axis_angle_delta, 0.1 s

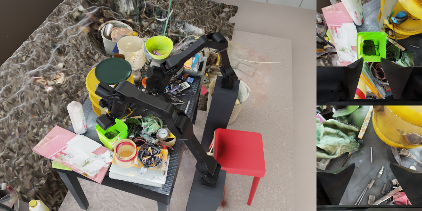R 372 -25 53, 32 34 -88, 73 -69 0, 86. L 463 246 191, 28 -4 -96, -43 -90 -9, 43. Camera 79 850 1157, 18 -60 -78, -96 -29 0

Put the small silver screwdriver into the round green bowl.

right position: 0.1 0.2 -0.2; gripper: 4.6
left position: -0.1 0.0 0.2; rotation: -1.00 0.02 0.01 0.5; gripper: 4.3
